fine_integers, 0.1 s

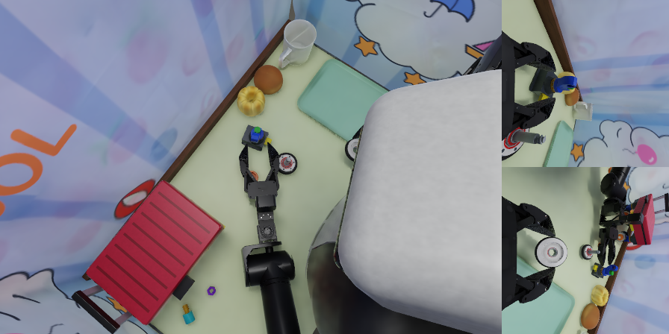R 79 -259 92, 58 52 -63, 67 -74 0, 67. L 319 -118 58, 64 -76 -8, -77 -64 0, 55. Camera 200 85 871, 12 -17 -98, -82 -58 0
7935,-25858,9243,-24153,-9306,-11532,6717,31887,-11822,5825,17804,-8337,16415,5536

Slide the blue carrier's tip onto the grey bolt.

7944,-25859,9242,-24168,-9304,-11540,5186,32530,-12751,5540,17805,-8399,16426,5506
